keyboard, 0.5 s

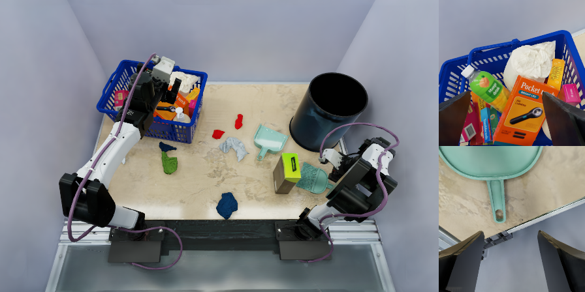R 499 903 347, -10 99 11, 46 -5 88, 69. L -203 652 619, 14 22 96, 92 33 -21, 89. Camera 978, 1 88 48, 100 -1 0

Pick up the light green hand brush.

R> d1 f3
